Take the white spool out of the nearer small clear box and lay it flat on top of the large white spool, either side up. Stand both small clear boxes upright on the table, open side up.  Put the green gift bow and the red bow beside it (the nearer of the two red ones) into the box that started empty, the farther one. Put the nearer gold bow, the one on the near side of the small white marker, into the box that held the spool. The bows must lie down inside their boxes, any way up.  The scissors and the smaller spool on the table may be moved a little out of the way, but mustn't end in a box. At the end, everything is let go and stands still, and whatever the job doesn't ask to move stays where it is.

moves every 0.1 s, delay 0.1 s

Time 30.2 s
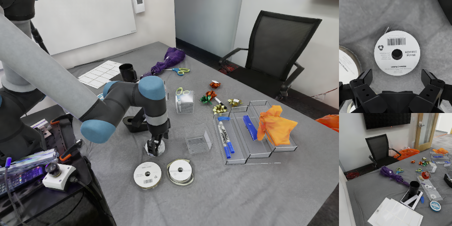C542 R483649360501600500541500591084

R490521505
R486517506
R484513508
R483510508
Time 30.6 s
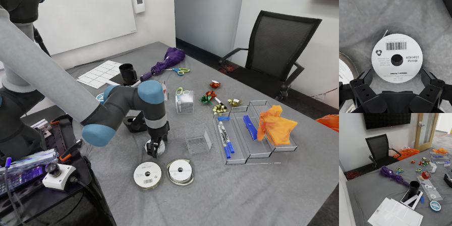C542 R481653361501600500541500591084

R485507507
R488505506
R491503504
R493502503
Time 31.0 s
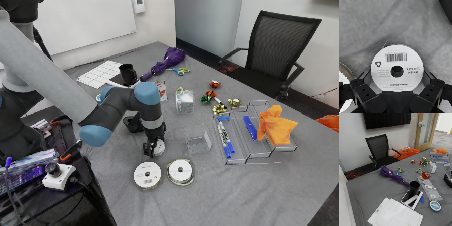C542 R478654363501600500541500591084

R494501503
R496500502500500500481
R497500502500500500481
R498500502500500500481
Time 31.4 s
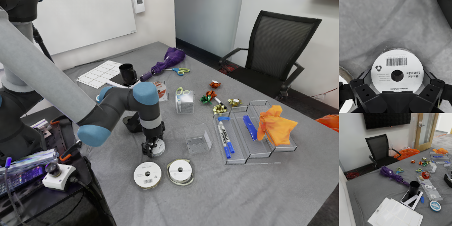C542 R477654363501600500541500591084

hold
R499501501500500500490
R499501501500500501490
R499501501500500501490
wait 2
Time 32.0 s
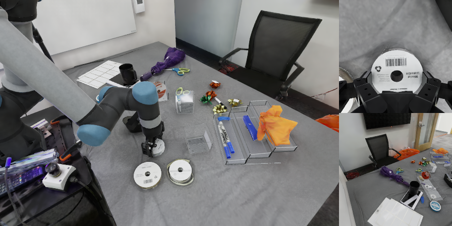C542 R477654363501600500541500591076

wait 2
R500495500
R500489500
R500483500
R501478499
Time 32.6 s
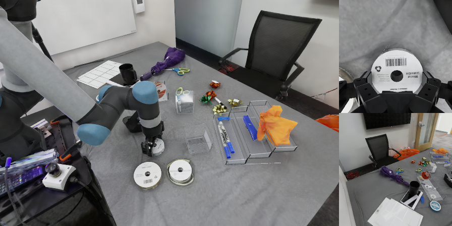C542 R476653364500600500541500591076

R501476499
R502480499
R502486499
R502491499
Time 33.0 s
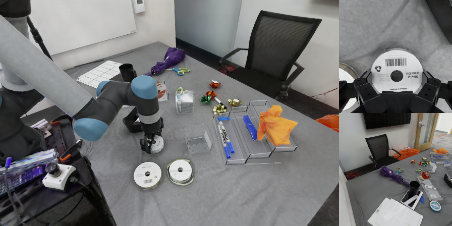C542 R476648364500600500541500591076

R502495499
R502497499
R502498499
R502498499
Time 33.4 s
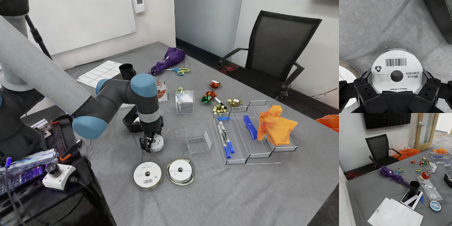C542 R476647364500600500541500591076

R502499499
hold
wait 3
R498498479
R494493435
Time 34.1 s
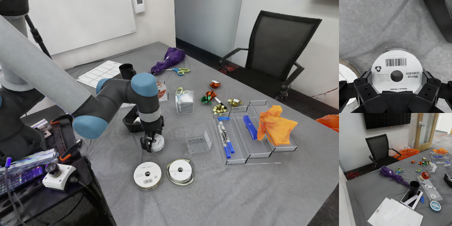C542 R477647363500600500541500591076

R486489393
R481487382
R482490405
R485494437
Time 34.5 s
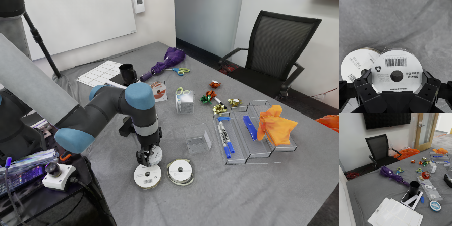C542 R474644340500600500541500591076

R490497466
R494499484
R496500493
R497500497
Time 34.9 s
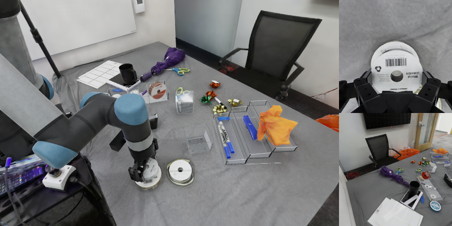C542 R472643332500600500541500591076

R498501499
hold
hold
hold
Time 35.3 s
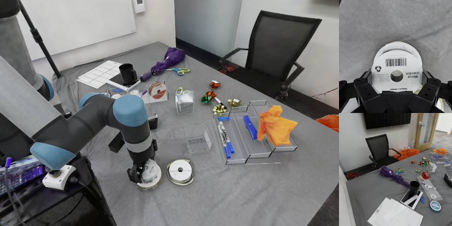C542 R472643331500600500541500591076

hold
R501506501
R502512501
R502516501
R502517501
R501516501
R501512501500499500514
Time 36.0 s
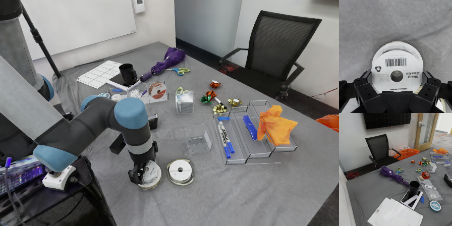C542 R472647331500600500541500591076

R500509501500499500509
R500506501500500500509
R500504501500500500509
R500503501
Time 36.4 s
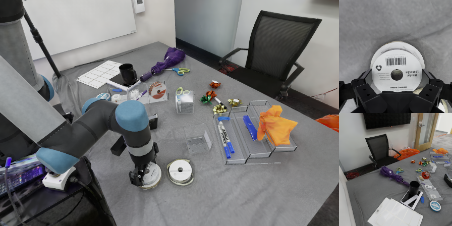C542 R472648331501600500541500591085

R500503501
R500503501
R500502501
hold
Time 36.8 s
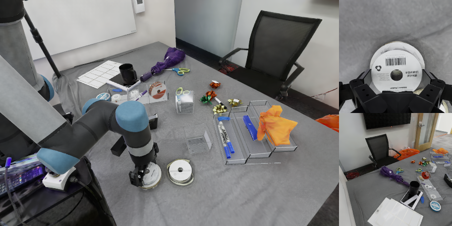C542 R472648331501600500541500591085

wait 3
R500493500500498500500
R500487500500497500500
R500482500500496500500
R501477500500495500500
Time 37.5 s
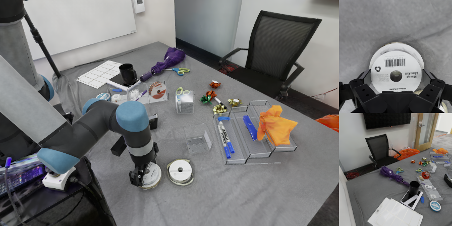C542 R472647332500600500539500592085

R502478499499495500500
R502478499499491500500
R502478499498486501500
R502477498498482501500
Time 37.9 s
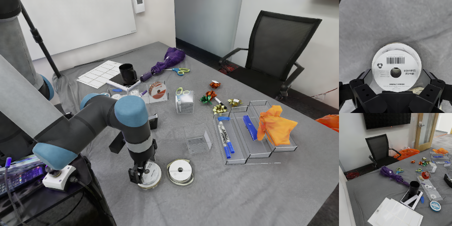C542 R472643332499600500535501594085

R502477498498479501500
R502481498499483501500
R502486499499488500500
R502490499499493500500
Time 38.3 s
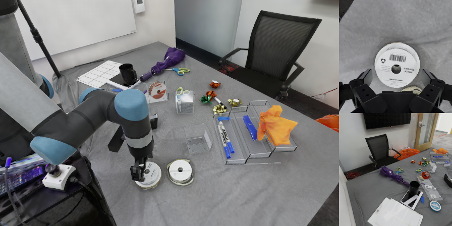C542 R472639332498600498519502598085

R502493499499497499500
R502494499
R503495499
R502495499
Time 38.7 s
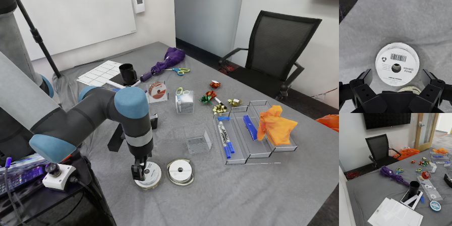C542 R472638332498600498517502598085

R502497499
R501498499
hold
hold
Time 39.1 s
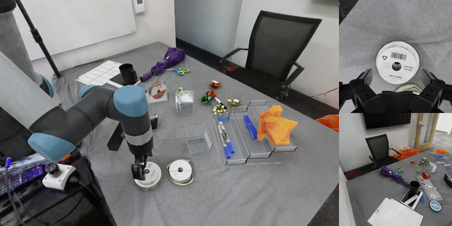C542 R472637331499600498517503598085

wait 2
R503500504500497501500
R512498515500490501500
R526495533499479502500
R540493557498465503500
R553489583497452505500
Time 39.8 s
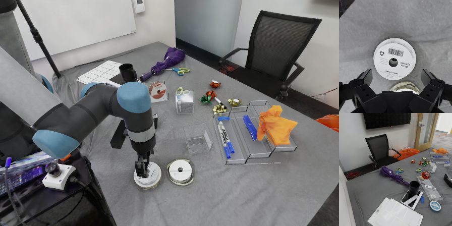C542 R476636336499600497507503600085

R561486610496440506500
R548489592497450505500
R548487612496444506500
R544486630496438506500
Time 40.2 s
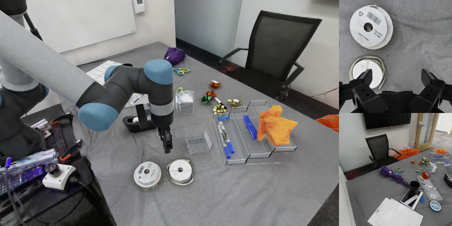C542 R491632362498600492458506590085

R533489607496450505500
R529487628496443506500
R521485642495439507500
R514489615496451506500
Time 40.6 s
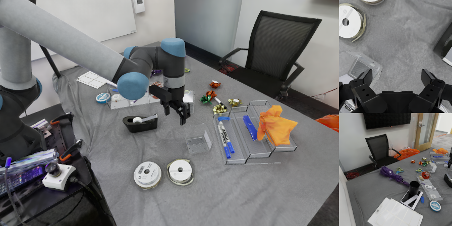C542 R499628387498599488425506566085

R506488627495447506500
R498487630495447506500
R496491602496459505500
R490491602496459505500
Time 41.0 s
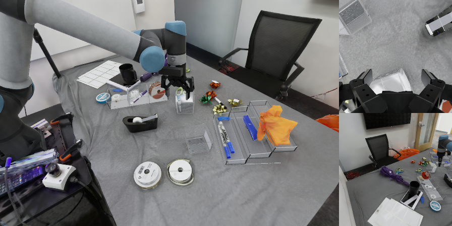C542 R501624417500599484404505527085

R487493590496464504500
R487495574497471504500
R490498552497480503500
R493501532498488502500
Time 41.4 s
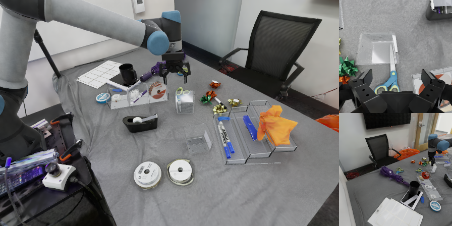C542 R499621437502598482400502500085

R495503517499493502500
R497504508499497501500
R498504504
R498504502
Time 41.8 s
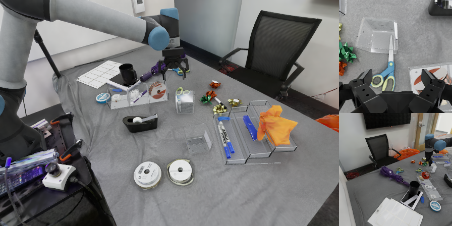C542 R499621441503598481400502495085

R498504501
R499503500
R499502499
hold
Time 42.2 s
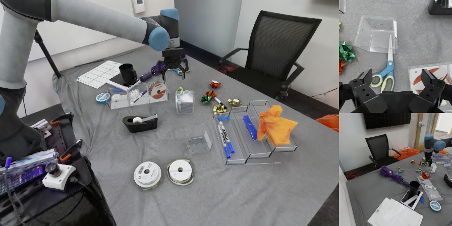C542 R498622441502598480400501494085

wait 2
R500503498498500500500
R499509494492501501500
R498517488483502501500
R497524484473502501500
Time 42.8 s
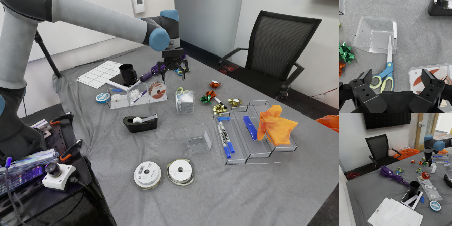C542 R498623440502597477400500495085

R498527481464501500500
R500526482459500498500
R502521485459498496500
R504516490463496495500
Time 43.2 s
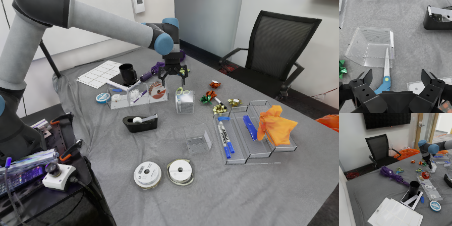C542 R497630436501586449400499496085

R505510495471496495500
R504505498480496497500
R503502500488497498500
R502501501494498499500
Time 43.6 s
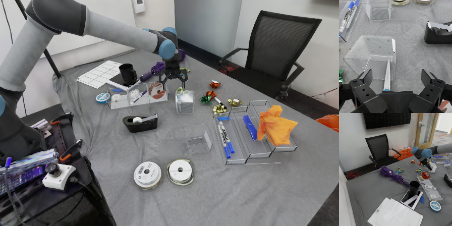C542 R498633434505572431400501493085

R502500501
hold
hold
hold
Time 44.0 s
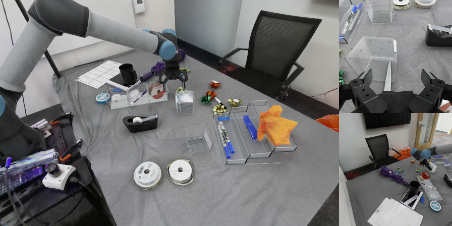C542 R498633434506570429400501492085

hold
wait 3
R500504496500500500460
R500509492500500500460
R501513488500500500460
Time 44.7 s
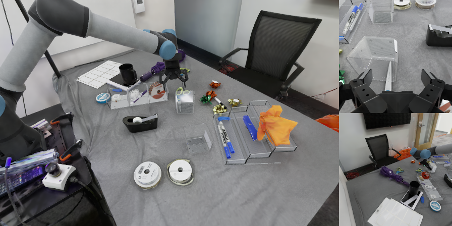C542 R499633434506570429400501492085

R501516484
R501517482500500500466
R501517482500500500480
R501514484500500500493
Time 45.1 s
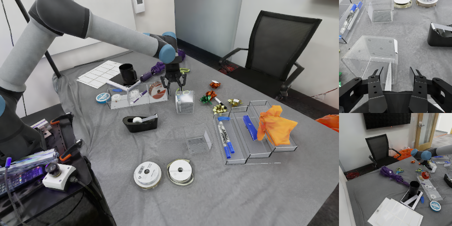C542 R499636431507570429400501492045

R500511487500500500493
R500509490
R500507491
R500505493500500500462
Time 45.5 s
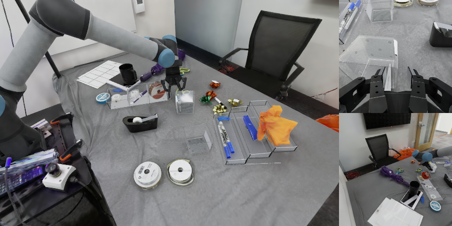C542 R499639429507571430400501492038

R500504495500500500462
R500503496500500500462
R499502497
R499502497499500501475
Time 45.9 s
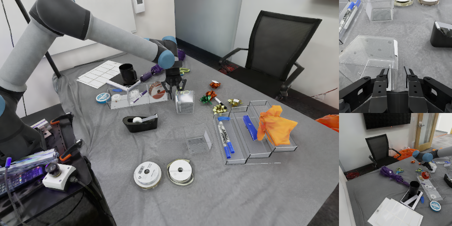C542 R499639428507571430400502491011

R499501497499500501488
R499501498
hold
hold
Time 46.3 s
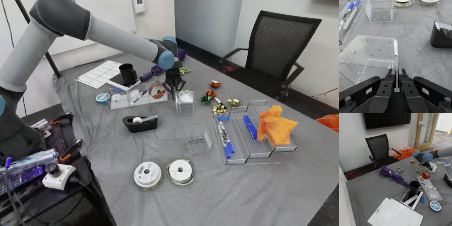C542 R499640427507570429400501491003

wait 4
R500497500
R500493500
R500493495
R500493489
R501493484
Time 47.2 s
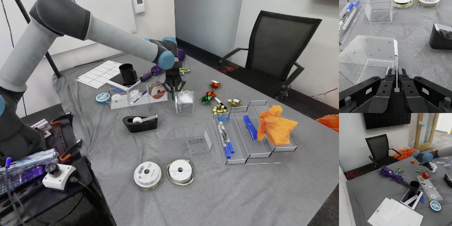C542 R499639426506570429400500491003

R501493480
R502494478
R502494477
R502494477
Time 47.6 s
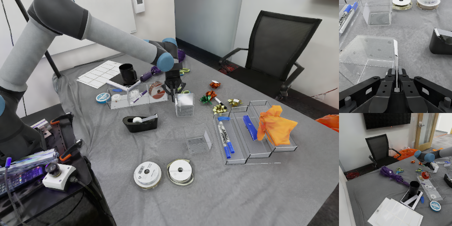C542 R498639421506570429400499491003

R501494479
R501492479503500498497
R501491479505500498497
R501490479507500498497
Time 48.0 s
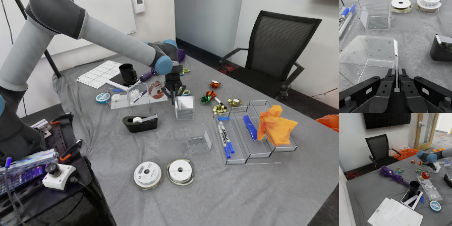C542 R498639415506570429400500491003

R502489478508500498497
R502489480508500498497
R502485483514500498497
R502481486519500498497
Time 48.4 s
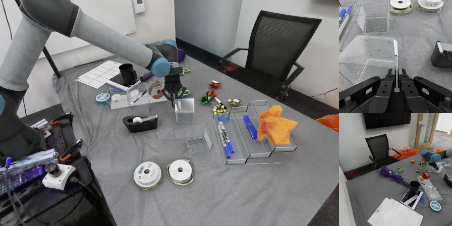C542 R498638410506575434400501492003

R502482491518500498497
R502481493522500498497
R502481493525500498497
R502482493528500498497
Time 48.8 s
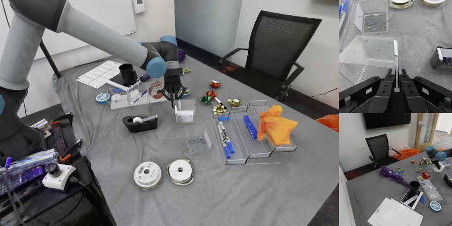C542 R498635407506584447400502492003

R502482493531500498497
R502484493532500498497
R502485493533500498497
R502487492533500498497
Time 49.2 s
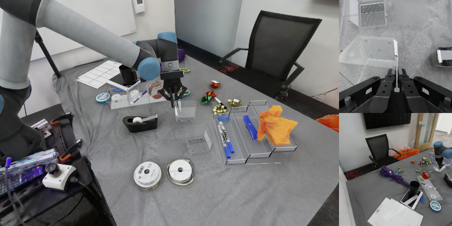C542 R498633405506596473400505494003

R502489492533500498497
R502491492533500497497
R503492492533500497497
R503493495526500497497
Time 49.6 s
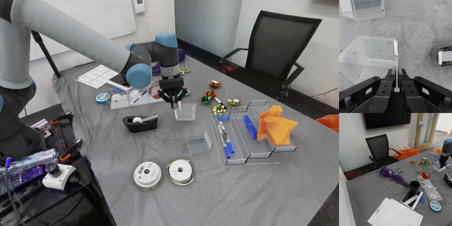C542 R498632403507600500400507496003

R503494495524500497497
R503494495522500498497
R502495495520500498497
R502495495520500498497
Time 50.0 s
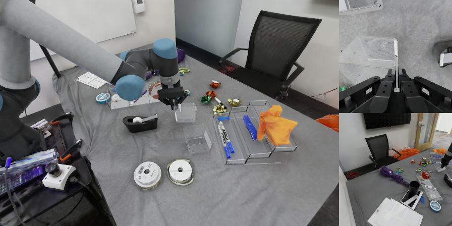C542 R498632401507598517400508497003

R502495496519500498497
R502495496518500498497
R503495496517500498497
R503495497515500498497
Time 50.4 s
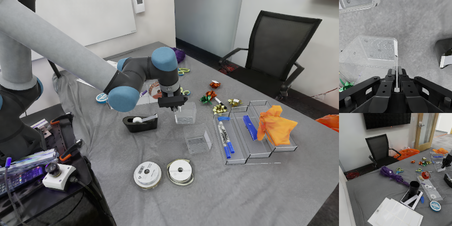C542 R498632400508595532400509499003

R502495497514500498497
R502496497513500498497
R502496497512500498497
R501497497512500499497
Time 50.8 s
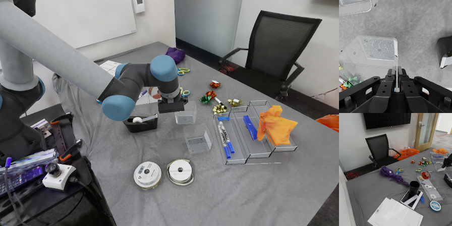C542 R498632399509590542401510500003

R501497498511500499497
R501498498511500499497
R501498498511500499497
R501498498511500499497
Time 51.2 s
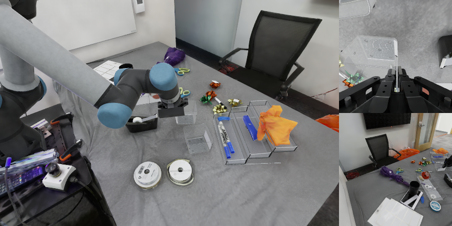C542 R498632398510586550401510501003

R501497498511500499497
R501497498511500499497
R501497498511500499497
R501498498508500499497
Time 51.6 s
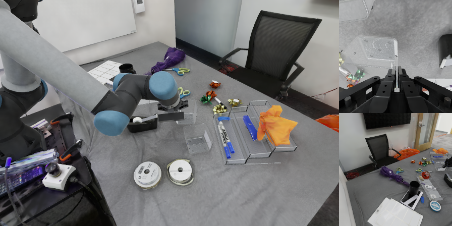C542 R498631397510580559401511502003

R501498499506500500497
R501498500503500500497
hold
R501498501
